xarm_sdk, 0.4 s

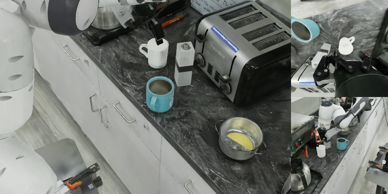R 533 384 123, 24 -2 -97, 6 100 -1, 88. Camera 79 -459 888, 30 60 -74, 89 -45 0
arm.set_servo_cartesian([532.6, 383.9, 122.9, -179.3, 13.7, 176.8])
arm.set_gripper_position(850)

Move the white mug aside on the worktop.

arm.set_servo_cartesian([547.8, 382.3, 67.6, -179.6, 14.0, 176.8])
